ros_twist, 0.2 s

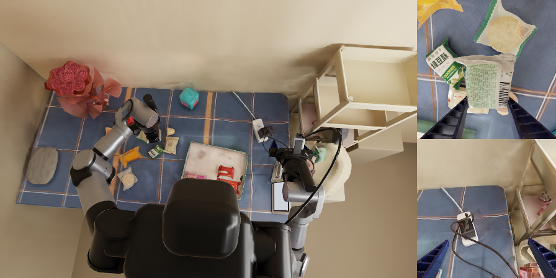R 392 -352 231, 83 0 -55, 1 -100 0, 103. L 431 228 74, 0 0 -100, 99 17 -1, 51. Camera 73 -32 1234, 29 1 -96, 7 -100 1

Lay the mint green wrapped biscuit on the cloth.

right_twist: {linear: {x: 0.000, y: 0.000, z: 0.000}, angular: {x: 0.00, y: 0.00, z: 0.00}}
right_gripper: {position: 0.103}
left_twist: {linear: {x: -0.101, y: 0.225, z: 0.094}, angular: {x: 0.01, y: -0.02, z: -0.42}}
left_gripper: {position: 0.049}
